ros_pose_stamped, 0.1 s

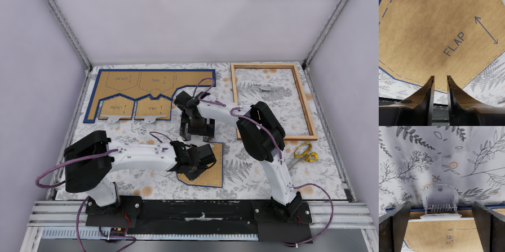R 291 4 16, 16 -3 -99, -5 -100 3, 87. L 132 -5 38, 32 -10 -94, 60 -75 29, 15. Camera -126 1 855, 49 4 -87, 4 -100 -2
right_pose: {position: {x: 0.2912, y: 0.0035, z: 0.0163}, orientation: {x: 0.997, y: -0.022, z: 0.078, w: 0.015}}
right_gripper: {position: 0.0868}
left_pose: {position: {x: 0.1323, y: -0.0047, z: 0.0380}, orientation: {x: 0.925, y: 0.339, z: 0.135, w: 0.105}}
left_gripper: {position: 0.0154}

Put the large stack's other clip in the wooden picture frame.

right_pose: {position: {x: 0.2888, y: 0.0048, z: 0.0202}, orientation: {x: 0.996, y: -0.016, z: 0.082, w: 0.010}}
left_gripper: {position: 0.0161}
